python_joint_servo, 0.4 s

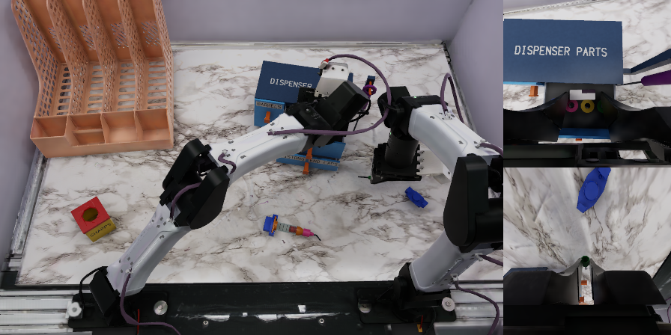R joints 4 94 65 -64 10 108, 280 -276 65, -4 -17 -99, -98 22 0, 17. L joints -56 140 127 -32 -36 -31, 419 -145 113, 82 -14 -56, -16 -99 0, 68. Camera -178 32 917, 50 -1 -87, -2 -100 1
right.servo_j([0.075, 1.646, 1.143, -1.114, 0.175, 1.876])
right.gripper.move(0.017)
left.servo_j([-0.977, 2.441, 2.218, -0.555, -0.626, -0.543])
left.gripper.move(0.068)

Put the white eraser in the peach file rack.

right.servo_j([0.075, 1.646, 1.143, -1.113, 0.175, 1.876])
right.gripper.move(0.000)
left.servo_j([-0.977, 2.434, 2.225, -0.564, -0.627, -0.543])
left.gripper.move(0.069)
